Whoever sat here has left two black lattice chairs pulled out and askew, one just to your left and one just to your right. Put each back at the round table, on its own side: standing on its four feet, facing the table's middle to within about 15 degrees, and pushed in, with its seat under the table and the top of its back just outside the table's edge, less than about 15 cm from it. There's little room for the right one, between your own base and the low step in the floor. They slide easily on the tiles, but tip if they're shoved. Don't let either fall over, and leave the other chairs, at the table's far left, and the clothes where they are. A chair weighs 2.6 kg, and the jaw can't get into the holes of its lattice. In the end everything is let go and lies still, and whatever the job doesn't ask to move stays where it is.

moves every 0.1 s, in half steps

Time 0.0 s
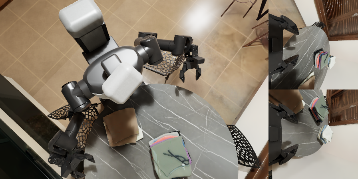C579 R433747163564558450440497420093e411741268 L605749309515558420402497480092e516730382

L498502499e499498502
L495506497499500502500e495496504
L486510492497502505500e492492509
L480516491494502506500e487486515
L474524489493502508500e481480521
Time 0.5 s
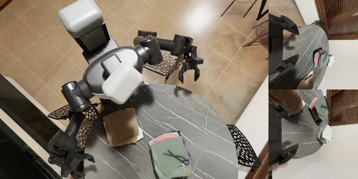C579 R433747163564558450440497420093e411741268 L602751308513555418402494481092e514728384

L468528491493500512500e478476526
L463530492490498513500e474472529
L460532493489496515500e470466531
L457534498488492521500e471460534
L459532504487488523500e470456536
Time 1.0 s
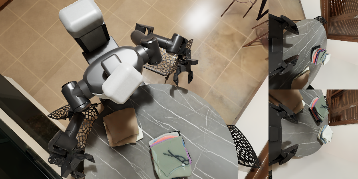C579 R433747163564558450440497420093e411741268 L593757305510547412405479478092e508719392

L461532512487482523500e467450537
L466534519487478527500e467444537
L470536531489472531500e470440536
L479540545493464533500e469436533
L483544562494458534500e469430530
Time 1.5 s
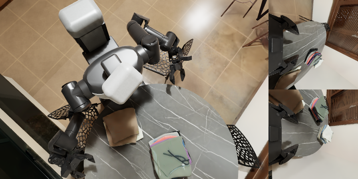C579 R433747163564558450440497420093e411741268 L588764312523540411421454459092e500705400

L488552581498452536500e470426529
L490560601504448537500e472424525
L488566620508444539500e474422522
L482572640512440539500e477420517
L471576659516438539500e480418514
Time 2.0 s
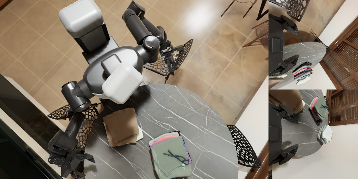C579 R433747163564558450440497420093e411741268 L586779340549555432470438428092e494686406

L458574674520438541500e482420511
L442570688523436541500e485420505
L427560695526438538500e487422502
L406550695528440539500e489426498
L395536691529444538500e491430495
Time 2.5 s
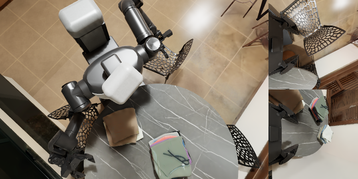C579 R433747163564558450440497420093e411741268 L570794388551583477535456417092e491667407

L385522683528446535500e494436494
L383508671528450532500e495440493
L384496650527456529500e498446492
L390486631524460526500e499452490
L400482606519466523500e499460490
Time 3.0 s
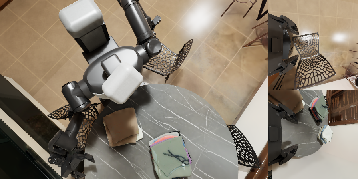C579 R433747163564558450440497420093e411741268 L543794426529595515574488434092e490654405

L417480584515472518500e500468493
L439482562512480511500e500478493
L464488535508490507500e499486497
L483496513502496504500e499494497
L494500503
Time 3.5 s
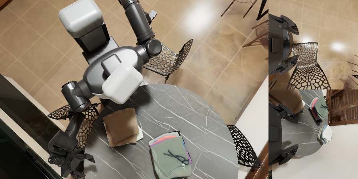C579 R433747163564558450440497420093e410741268 L532791437519595524582498443092e490650404

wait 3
Re499500502
R498500499e497500505
R498502496497502498500e491500511
R496502495494504499500e487498518
R492504498494506499500e484498523
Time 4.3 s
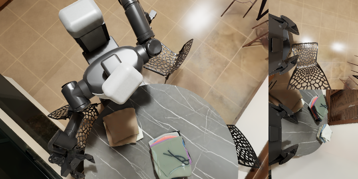C579 R433747162564556447439496421093e409741271 L532791437519595524582498443092e490650404

R492502498493506496500e480496527
R492502498493506496500e478494531
R488502497493508496500e474492533
R488498497491510495500e471490539
R484498500492514493500e469488542
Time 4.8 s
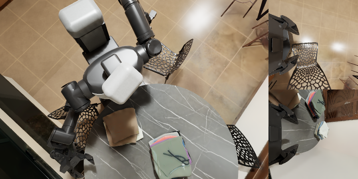C579 R431746160562548438432493427093e403739279 L532791437519595524582498443092e490650404

R483496502495514493500e467484546
R482496503496516491500e464480546
R478496506496518491500e463478548
R474498508497520489500e463474552
R471498511500522488500e462470550
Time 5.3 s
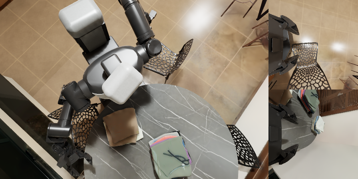C579 R426744160555539426420498440093e394734291 L532791437519595524582498443092e490650404

R466500515504524489500e462466550
R465500517504526489500e463464548
R461504519509526489500e463460548
R457512526511528488500e464456546
R454514529513530489500e465454545
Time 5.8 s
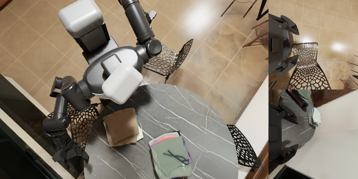C579 R417744164540538416408512462093e385724302 L532791437519595524582498443092e490650404

R452522535518530489500e468452544
R450524538521530491500e469450538
R451526545522528494500e470450536
R452530551524528495500e473448535
R452534555526528494500e475448532
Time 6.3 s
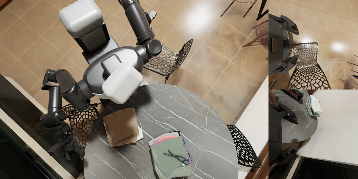C579 R404751175520552417403525492093e378712312 L532791437519595524582498443092e490650404

R456536560528528495500e478448526
R457534563528526500500e479450525
R462532566528522500500e481452521
R467528566528520500500e483454518
R470526564527520502500e485458514
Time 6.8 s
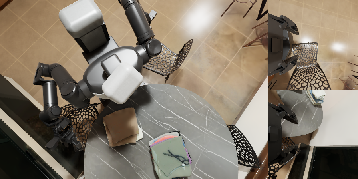C579 R394759191503571430405525520093e374700317 L532791437519595524582498443092e490650404

R475522559524516502500e489462512
R480520555522514501500e491466511
R481516549520512502500e492470509
R486510540515508502500e493476508
R490506529511506502500e496482507
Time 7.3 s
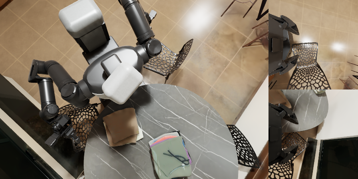C579 R390764203496582443408519535093e372693319 L532791437519595524582498443092e490650404

R493504517506504501500e498490503
R498502508e499494502
R501500503
hold
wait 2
R500504504502502497500e499494502
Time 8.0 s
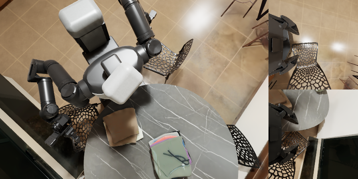C579 R389764205495583444409518536093e371691320 L532791437519595524582498443092e490650404

R495518516505508491500e497482505
R488540532510518487500e495468509
R475560555514528483500e491454511
R460574578520536481500e491442511
R438584603525544484500e491434511
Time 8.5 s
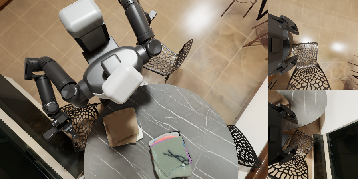C579 R383776216494589454423526559093e370682322 L532791437519595524582498443092e490650404

R419586624527548490500e492428509
R402580647527552497500e496424507
R391568661528552504500e497426505
R391550666526548511500e499432502
R400532654523540513500e503442499
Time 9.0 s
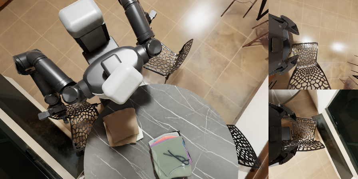C579 R357792252478595479458510590093e369666323 L532791437519595524582498443092e490650404

R422516628518530513500e503454499
R451506580511516509500e501472498
R483502534505506503500e501488498
R496500507
R500500500
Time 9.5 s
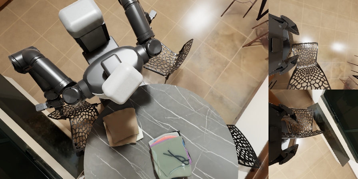C579 R349793266471595489468501595093e369660323 L532791437519595524582498443092e490650404

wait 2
L504500500e502500501
L518500501502506497500e505504503
L537500503504516493500e508508507
L557502501503524490500e515512511
L576502500503530488500e520516514
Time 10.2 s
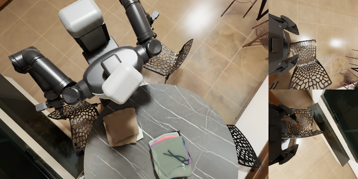C579 R349793266471595489468501595093e369660323 L540791437527593523574495433092e492651405

L594502497505536484500e525520517
L607500486506544482500e529524517
L617498473504550481500e531526518
L629496461503554479500e536530518
L634494448503558479500e540532518
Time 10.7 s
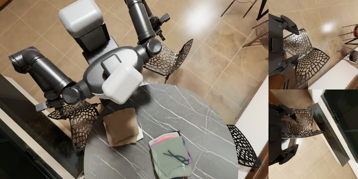C579 R349793266471595489468501595093e369660323 L569791431550586509537489408092e500658409

L632492431503564479500e546534517
L627488416503570479500e548534516
L618486404503572479500e549536515
L608486393503574479500e553538512
L591488386504576481500e555538509
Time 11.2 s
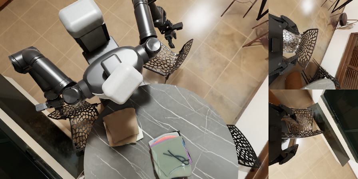C579 R349793266471595489468501595093e369660323 L597788407559576474471490405092e512666413

L575490386505578484500e558538508
L561492390508578486500e560536504
L545496397511578488500e560536500
L533500406512578491500e561534498
L525506424514574492500e560532495
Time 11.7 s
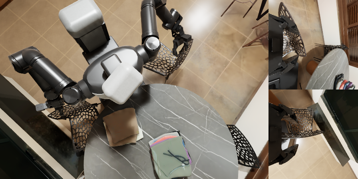C579 R349793266471595489468501595093e369660323 L608788381536576445415502448092e526675413

L521510440517572494500e560530493
L515512458523568497500e557526489
L517512475525564496500e555522488
L519510488525558496500e554520487
L521510503527552497500e550518485
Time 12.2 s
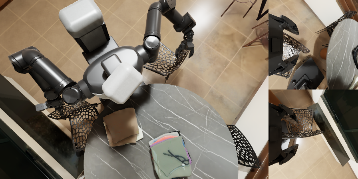C579 R349793266471595489468501595093e369660323 L610792375505587451401509505092e540681411

L526508515529548498500e548514484
L531504522529542498500e546512485
L533500526529536498500e541510485
L534496529528532500500e536508486
L533494526524526498500e531508486
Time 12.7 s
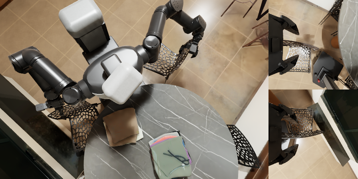C579 R349793266471595489468501595093e369660323 L616793382493597477408503540092e550684407

L532492525520520498500e525504489
L525492521516516500500e522504490
L522494515512512500500e517502491
L512496507507508500500e509500496
L503498502e503500499
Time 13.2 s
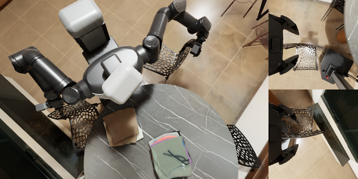C579 R349793266471595489468501595093e369660323 L621791387491599489413498550092e554685405

hold
hold
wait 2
R497512498498496499495 L500504504495500501495
R491522495498492499495 L497510510491500504495
R489528496500490500495e473504466 L494516518490498506500
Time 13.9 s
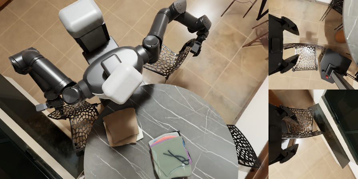C579 R348796264472595487465503594089e368661322 L621792388490598484414499550089e555686404

R490528494500490500500e472504461 L495516516489498507500
R493524500503490499500 L496514514492498507500
R494524503503496499495 L497520510495500504495
R501526498500498500495 L497528505495500504500
R503528499 L498530503495500504500
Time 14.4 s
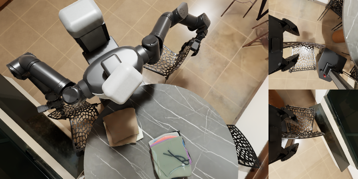C579 R346802264472595486460502592084e364665316 L620797390485596478414498550084e561691399

R502530501 L498532503495500504500
R501530498 L499532502494498503500
R501524498498498499500e492516486 L499526502
R501522498498498499495e494516487 L500526500
R501526503503498499495 L500528500
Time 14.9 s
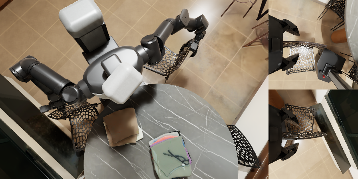C579 R346808264473595486460502591081e362670314 L620804390484595474413499550083e566698392

R502528501 L500530500
R501526498 L500530500
R502526501 L501530498
R500526500 L501528498
R500518500 L502516497501500498500
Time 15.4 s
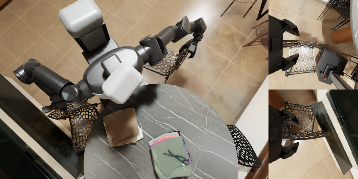C579 R346815264473595487459501591078e362675312 L619811390485596475413499549083e572705383

R500508500 L501504498
hold
hold
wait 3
R501508498497500501495 L497512498505500499491
R501518498497500501495 L496524495509500496491
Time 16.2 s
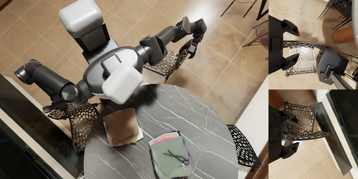C579 R346816263473595485459502591076e362677312 L620813390486596477413499549079e571705384

R502524501 L491528492510500494493
R500518500 L482518494509502496500
R501518498 L485520494509502496500
R501520498 L491524492509502496500
R503520499 L491524492509502496500
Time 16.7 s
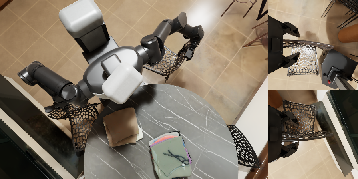C579 R346821263473595485459502591074e363681312 L618819389490599486413498550074e562701394

R501518498 L492522493507500495500
R500510500 L494512494
R500504500500500500460 L497504498500500500460
R500502500500500500460 L500500500500500500460
R500500500500500500460 L500500500500500500460
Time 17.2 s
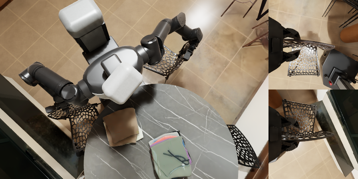C579 R346823263473595485459503591042e363683311 L618821388491599489413498550042e560701395

R500500500500500500460 L500500500500500500460
R502500501500500500464 L499500502500500500464
R502500497500500500475 L499500502500500500475
R503500495500500500476 L502500501500500500477
R503500495500500500476 L502500501500500500477
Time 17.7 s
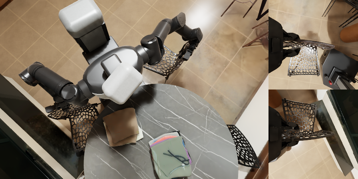C579 R346823264472595486460502591024e363683311 L617821388491599489413498550024e560701395

R503500495500500500476 L502500501500500500477
R508494486 L493494505
R510486478502500501490 L482488511
R510484475 L481486512499500497490
R505484475502500501490 L480484514
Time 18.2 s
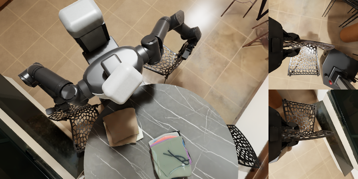C579 R349822260472595487459501591024e362683310 L614820389492599488413499550024e557699398

R503482479505500503490 L480482514
R503480479 L479480513
R504482481502500504490 L481482512498500499490
R498488492 L491488508
R494494499 L498494503
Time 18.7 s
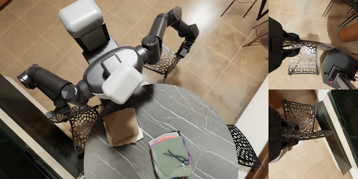C579 R351819256472595489459499591024e361683308 L610817392493599488413500549023e552696402

R490496501 L501496498
R490496501 L501496498
R490496501 L503496499
R490496501 L503496499
R492496502 L504496498
R492496502 L504498498
R492498502 L502498497
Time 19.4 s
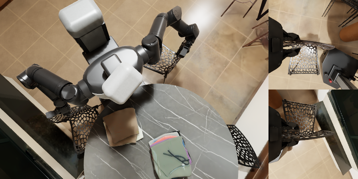C579 R351818256471595489459498591024e361683308 L610817393493599488413500550023e552696402

R494498503 L502498497
R495500501 L502498497
R495500501 L504500498
L502500497
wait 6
R497500498500496500490 L512496503
R492500498500492500490 L523494504
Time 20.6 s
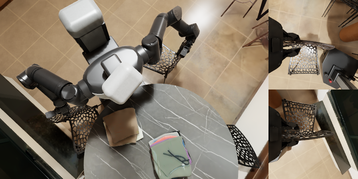C579 R349818256471595489458498591024e361682308 L611816393493599488413500549023e553696402

R494500499501492498490 L521496503
R496500500501490498490 L521496503501498498490
R494500499501486498490 L520494505502496501490
R496500500501486498490 L522494506502496501490
R492500493501484498490 L525494505500494500490
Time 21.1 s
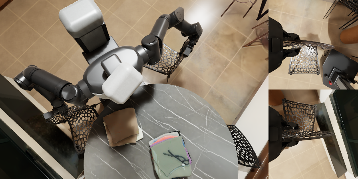C579 R346818255471595486450497587024e359680305 L617815393494599487412501547023e557696400

R491502488501480498490 L525494505502492501490
R493500489501484498490 L518494506502494501490
R500500484499486497490 L520494505502492501490
R500502479499484497490 L524494507502488501490
R500500500500500500490 L500500500500500500490
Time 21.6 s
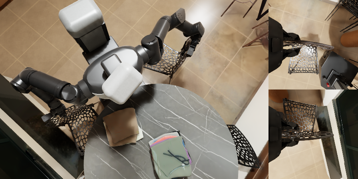C579 R343818251473595483440497580025e357678301 L622813393495599487409501542024e559697398

R500500500500500500490 L500500500500500500490
R502502504 L491502499
R503502499 L488504505
R506502501 L476508505
R506502501 L478508506e486498508
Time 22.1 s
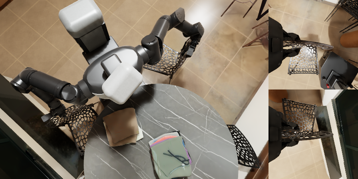C579 R342818251472594483441497580024e357678301 L621813391496599486409502542023e558697399

R506502501 L483506509
R506502501 L489506512
R506502501 L489506512
R506502501 L489506512
R506502501 L489506512
R505500496501498498490 L491504511
R504500493501494498490 L494504510
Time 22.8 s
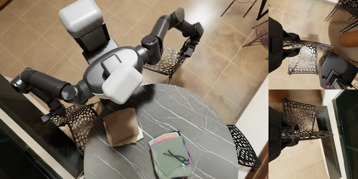C579 R342818251473595483439497579025e357678300 L620814392495599486409501541024e557697399

R505500484500492500490 L501500510502496501490
R503498479500490500490 L507498504
R502498473498488499490 L513496501498494499490
R504498470498486499490 L519494499498494499490
R502498480500492500490 L518494497
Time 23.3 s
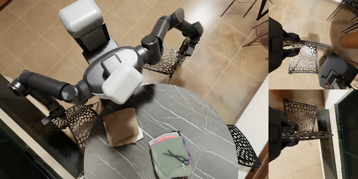C579 R343817246475595481432497573025e355677296 L620814395495599487407500537024e558698399

R502496476499492502490 L521492496498496496490
R503496471499490502490 L525492496498492496490
R502498476498492499490 L524492495498494496490
R504498477498492499490 L526490494498492496490
R504498477500492500490 L528490495498490496490
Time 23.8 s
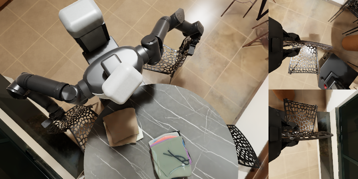C579 R344817241477595479427497568025e354677293 L622814397496599487405500532024e558698398

R502498476500494500490 L526490494498492496490
R503498474497492501490 L527490493498492496490
R507498472497492501490 L533488496498490496490
R507498476498494499490 L529488494498492496490
R510498475498494499490 L529490494498490496490
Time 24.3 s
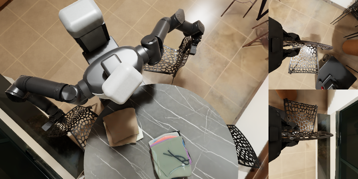C579 R345817236478595477422497563025e354677289 L625814398497599487403501524024e559699397

R512498472498492499490 L529490494498488496490
R510496475 L525490493498492496490
R500500500500500500490 L500500500500500500490
R500500500500500500490 L500500500500500500490
hold
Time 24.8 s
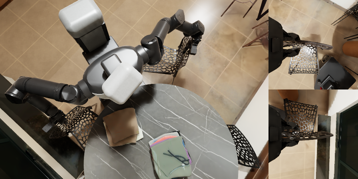C579 R346817235479595477420497560025e353677288 L626814399498599487402500521024e559700396

R501498494
R500498496 L503498495
R500500496 L505498496
R503498490 L505498496
R506498485498504499490 L505496496
R514498476 L510494494
R520498470 L514492492
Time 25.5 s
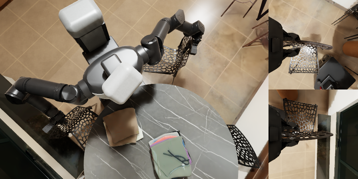C579 R346816234478595478421496561025e353677287 L626814399497599488402500521024e560700396

R520498470 L513494494
R526498471497494498490 L518492489498500496490
R527498474498490499490 L522490490
R524498479498492499490 L522490490
R526500483499494497490 L525488489497500494490
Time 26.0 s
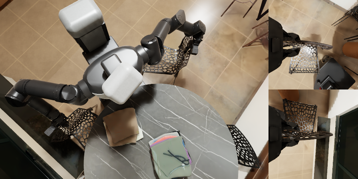C579 R351816228479595476418497557025e353678284 L628813399498599487402501520024e561700395

R526500483501492498490 L523488488496498495490
R523500483500492500490 L522490490
R527500481498492499490 L524490491498498496490
R500500500500500500490 L500500500500500500490
R500500500500500500490 L500500500
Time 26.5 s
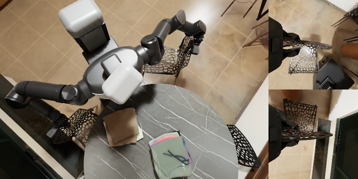C579 R354816226480595475415496553025e353678282 L629812398499599486402501519023e561700395

hold
hold
hold
L503500502
L503500502
L503498502499498497490
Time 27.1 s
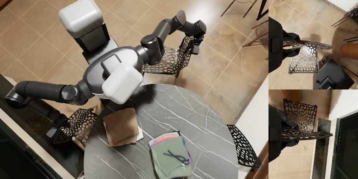C579 R354816226480595475416496553025e353678282 L630812398499599486402501519023e562700395

L504498500
L508500502
L510500503499496497490
L510498503
L511498502499494497490
